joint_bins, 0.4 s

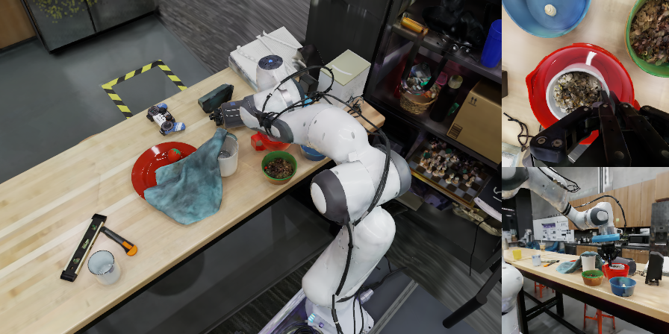R joints -7 -6 -19 -123 -7 121 -29, 473 -250 88, 0 -9 -100, -12 99 -9, 6. Camera -121 493 1246, 39 -42 -82, -73 -69 0

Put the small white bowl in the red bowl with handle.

128 130 128 125 128 133 128 1
